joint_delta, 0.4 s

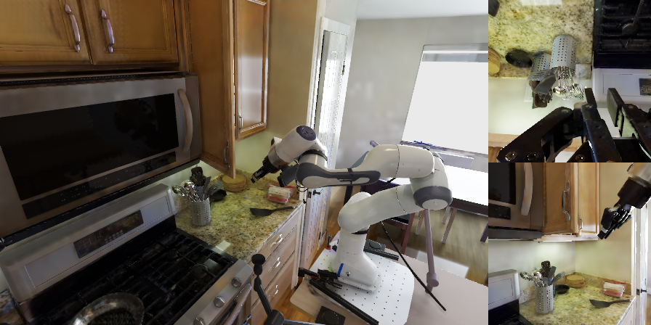R joints -2 -54 36 -140 4 128 32, 372 252 497, 67 -11 -74, 7 99 -8, 19. Camera -195 1074 985, 56 -73 -38, -79 -61 0

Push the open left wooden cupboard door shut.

R435512600563501529592492
